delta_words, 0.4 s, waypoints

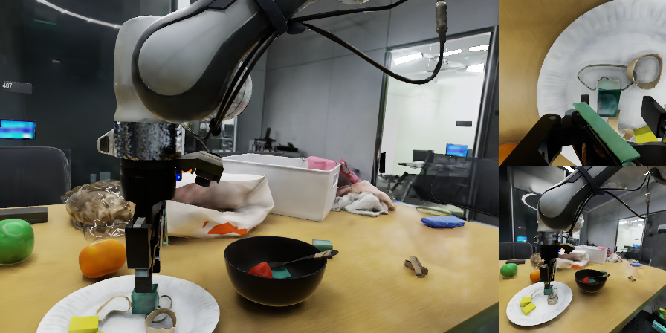R -131 222 430, 2 100 -1, 10 -2 -100, 52. Camera 279, 1 13 99, 100 -6 0

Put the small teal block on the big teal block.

R left 6 down 34 away 1 tipaway 1 tipleft 1 open 1
